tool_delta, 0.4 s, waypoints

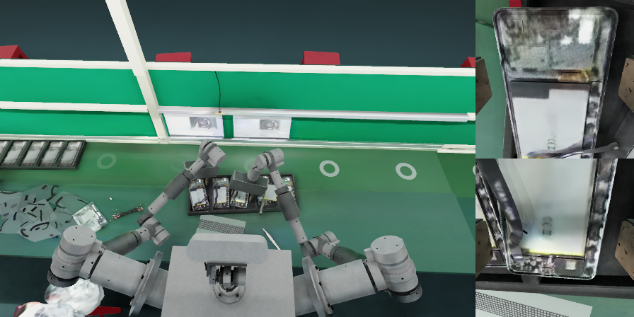R 7 1165 580, -24 97 2, 96 24 -14, 78. L -199 1166 644, -23 97 -4, 94 23 26, 78. Camera 1217, -1 83 56, 100 1 0

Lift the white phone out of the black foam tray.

R494499510502500502499 L498501511501499500500
